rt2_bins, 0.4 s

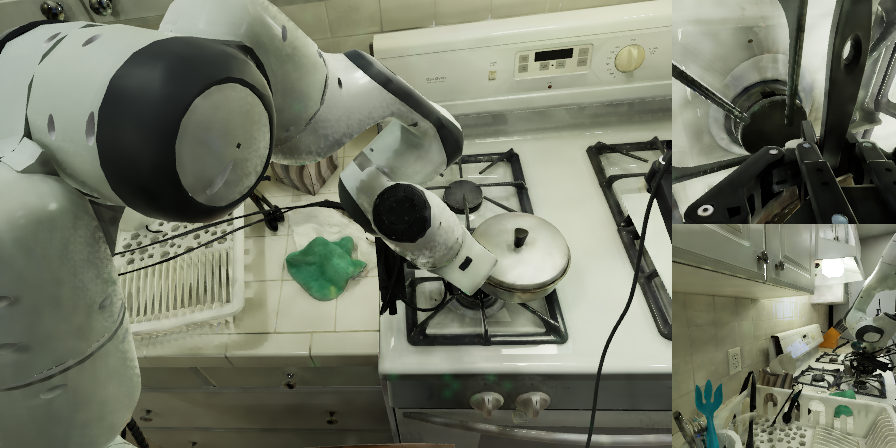R 419 -371 47, 36 -29 -89, 93 3 37, 22. Camera -49 -270 772, 62 13 -78, 2 -99 -15

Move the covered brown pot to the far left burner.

0 128 128 128 128 128 128 193
